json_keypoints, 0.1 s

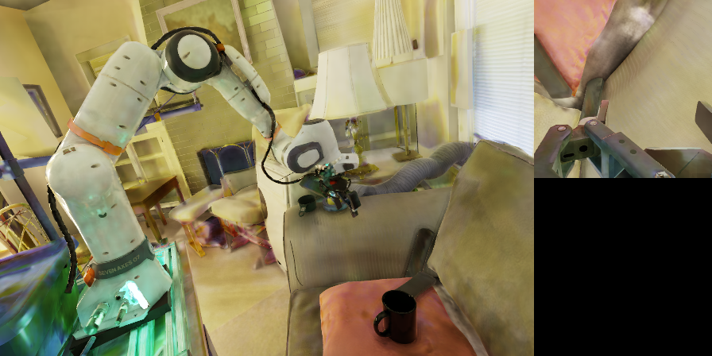R 655 51 324, 18 -1 -98, -4 100 -1, 80. Camera 190 -641 801, 28 90 -33, 90 -37 -24
{"arm": {"points": [633.2, 51.6, 441.6, 656.6, 0.7, 324.2, 653.0, 100.9, 322.9]}}

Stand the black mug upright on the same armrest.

{"arm": {"points": [617.5, 15.0, 441.8, 645.2, -33.9, 324.5, 643.8, 66.4, 325.3]}}
